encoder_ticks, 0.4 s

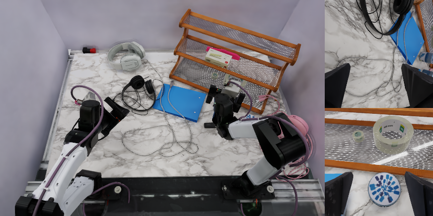R joints 24 94 30 47 43 11, 396 -247 107, 92 -33 -22, -34 -94 1, 88. L joints -11 51 30 -16 5 -52, 270 214 139, 77 -23 -60, 31 -69 66, 89. Camera -160 37 961, 50 0 -87, 0 -100 0
2315,3113,2391,2582,2532,2173,88,1928,2623,2385,1866,2108,1460,89

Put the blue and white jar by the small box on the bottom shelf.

2321,3146,2362,2632,2560,2184,89,1928,2623,2385,1866,2108,1460,89
